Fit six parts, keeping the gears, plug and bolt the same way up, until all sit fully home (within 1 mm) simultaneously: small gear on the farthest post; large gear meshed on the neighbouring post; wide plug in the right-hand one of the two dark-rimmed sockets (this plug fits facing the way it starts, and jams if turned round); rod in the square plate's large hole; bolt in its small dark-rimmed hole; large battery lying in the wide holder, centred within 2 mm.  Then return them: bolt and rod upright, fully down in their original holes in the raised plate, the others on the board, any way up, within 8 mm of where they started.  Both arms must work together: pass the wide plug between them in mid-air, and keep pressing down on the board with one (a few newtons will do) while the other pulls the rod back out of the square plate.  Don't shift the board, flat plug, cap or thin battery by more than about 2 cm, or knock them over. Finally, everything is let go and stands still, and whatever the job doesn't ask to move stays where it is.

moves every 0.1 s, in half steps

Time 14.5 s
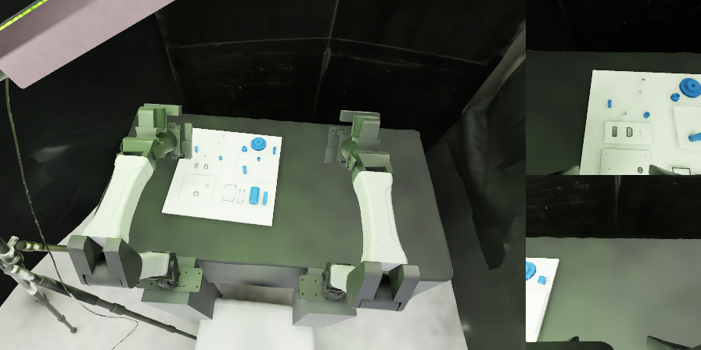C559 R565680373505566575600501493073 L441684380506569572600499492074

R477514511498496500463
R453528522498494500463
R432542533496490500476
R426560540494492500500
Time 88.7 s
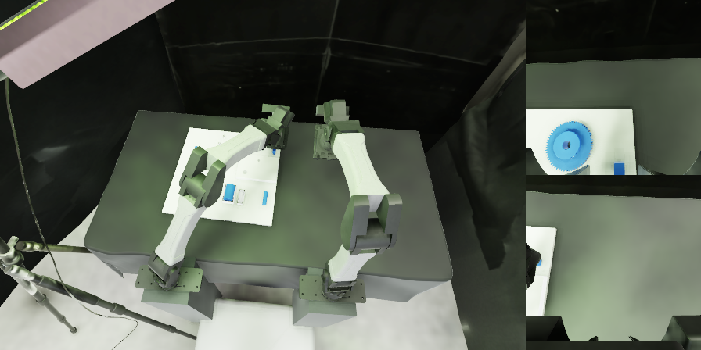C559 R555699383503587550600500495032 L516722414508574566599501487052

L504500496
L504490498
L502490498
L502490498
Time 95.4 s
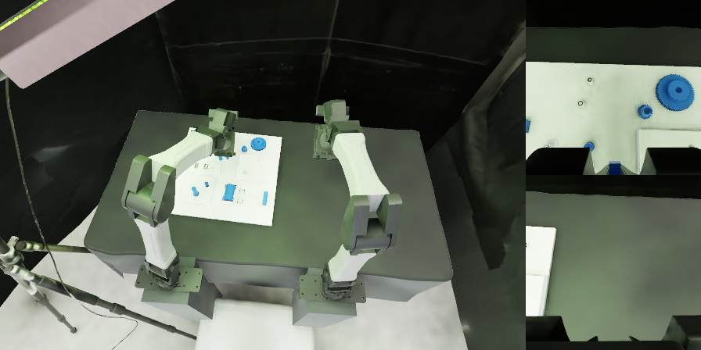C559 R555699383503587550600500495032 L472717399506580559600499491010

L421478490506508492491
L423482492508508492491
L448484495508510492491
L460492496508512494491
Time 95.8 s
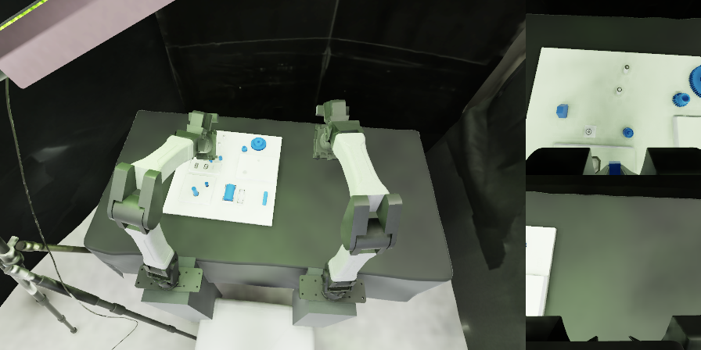C559 R555699383503587550600500495032 L458718396506581558600497493010

L468494500510512494491
L468496500510510494491
L476500505510508494491
L491500512512508493491
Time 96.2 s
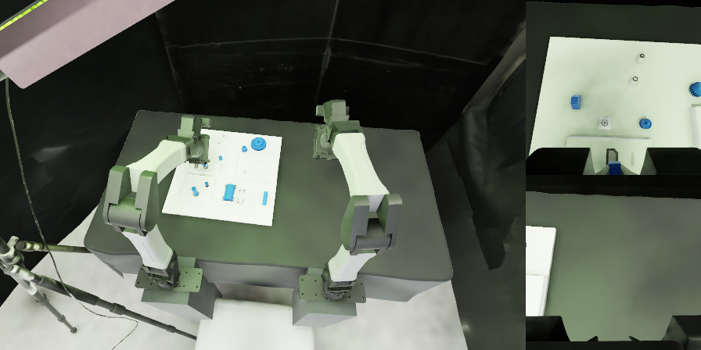C559 R555699383503587550600500495032 L453722394508582557600497491010

L503500516512508493491
L507498516512508493491
L503500516510506496491
L501502516510506496491
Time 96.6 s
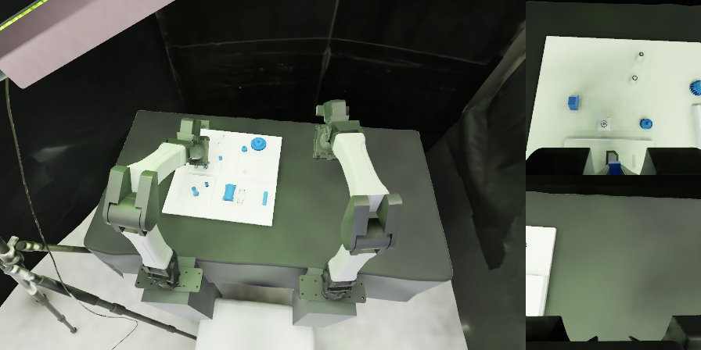C559 R555699383503587550600500495032 L453723394509581558599496490010

L501506514508504496491
L499510512508504496491
L499506512506504496491
L499504512506504496491
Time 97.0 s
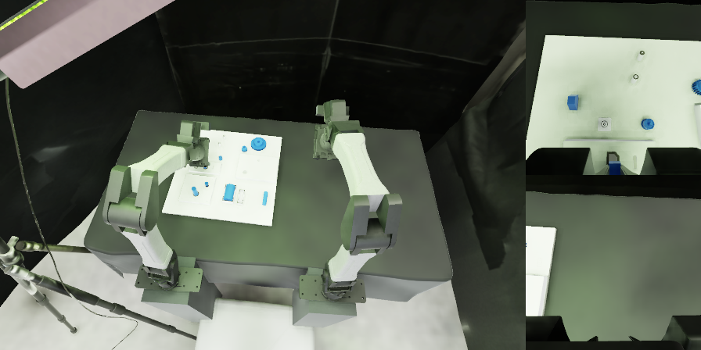C559 R555699383503587550600500495032 L453725394510580559599496489010

L501500514506504496491
L501500512504504496491
L501500510504504496491
L500502508
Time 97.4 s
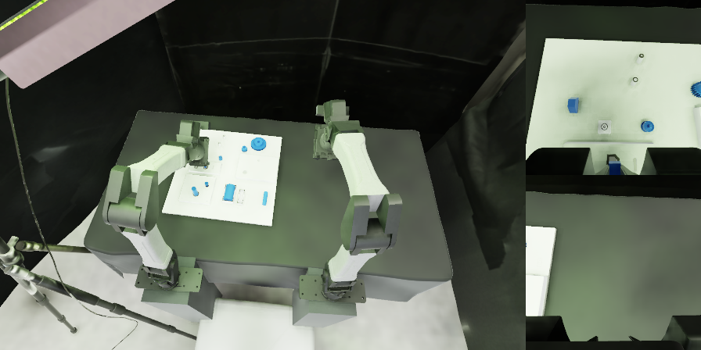C559 R555699383503587550600500495032 L453724395511579560599495489010

L500502508
L502504504
L502504502
L502506500
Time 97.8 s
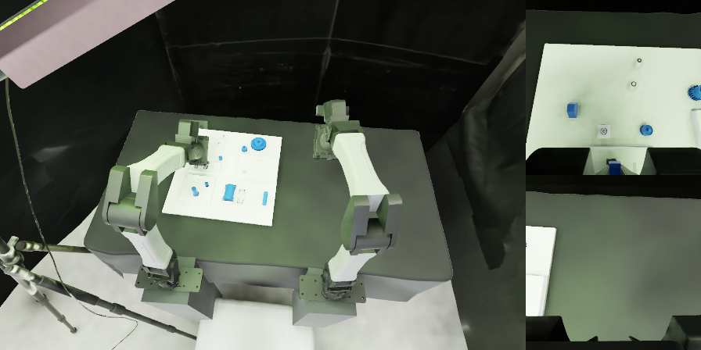C559 R555699383503587550600500495032 L453724396512578561599494488010

L500506498
L500506498
L498504498
hold
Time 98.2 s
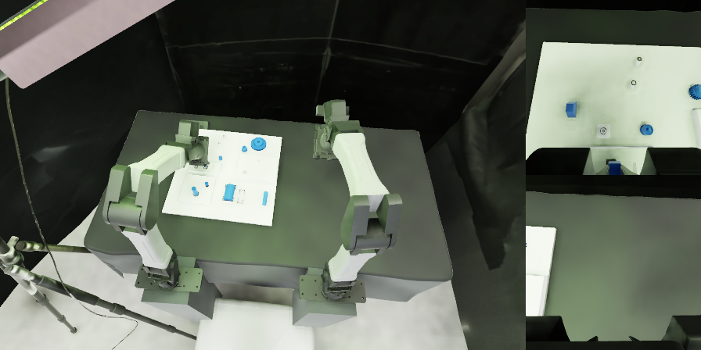C559 R555699383503587550600500495032 L453725396513578561599494487010

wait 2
L500506498498500500491
L500510498496500500491
L498516496494500502491
L500518496494500502491
L500510498
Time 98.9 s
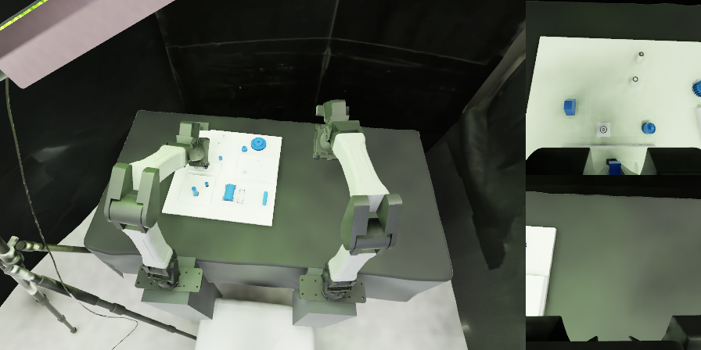C559 R555699383503587550600500495032 L453726395512580559599494488010

L498506498
L498506498
L500506498
L500506498
L498506498
L498506500498492500491
L498506502498484500491
L498506502498476500491
L498506502498470502491
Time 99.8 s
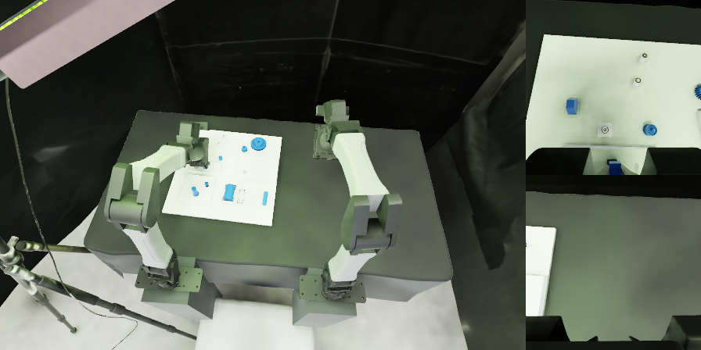C559 R555699383503587550600500495032 L453727396510580559599493492010

L494506502498486502491
L496496504502506502491
L496494504504522502491
L502494504504536500491
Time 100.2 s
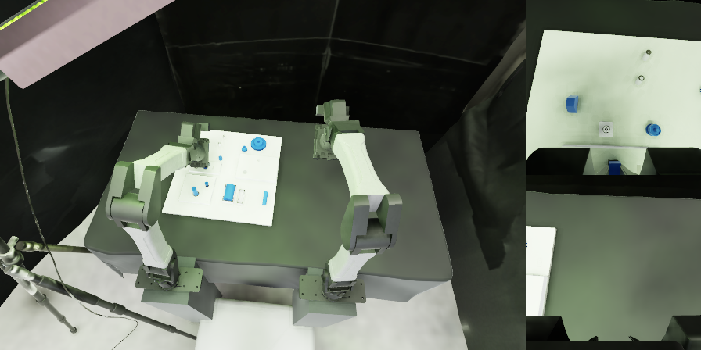C559 R555699383503587550600500495032 L452728396511581558599494490010

L502494504504534498491
L502492504504530498491
L500492504504506500491
L500492504502484502491
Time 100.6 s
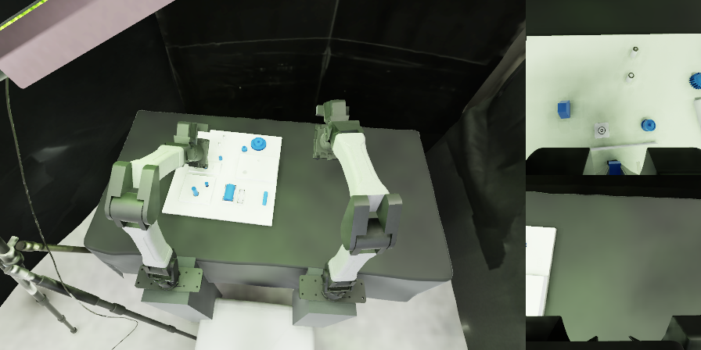C559 R555699383503587550600500495032 L453728396518580557598492480010

L500496502506480506491
L502498500508484506491
L498500500512488509491
L498500498516490509491
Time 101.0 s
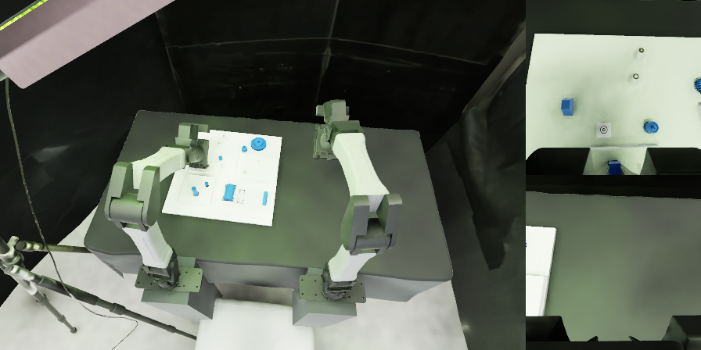C559 R555699383503587550600500495032 L453729396514579560599493485010

L498502498517492511491
L498502500517494511491
L498502500510494509491
L498502500506494508491
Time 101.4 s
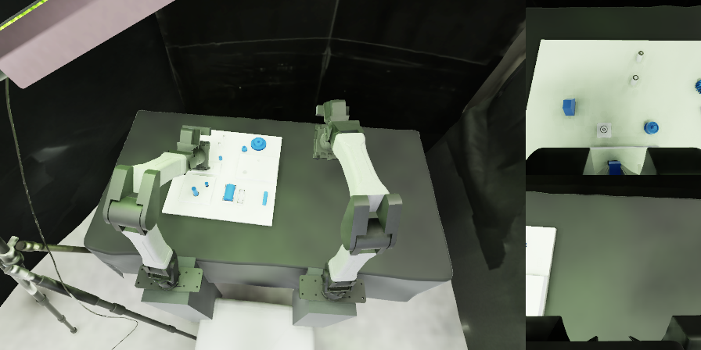C559 R555699383503587550600500495032 L453729395511576564599497486010

L498502500504496506491
L498502498504496504491
L498502500504496504491
L498502498504496504491
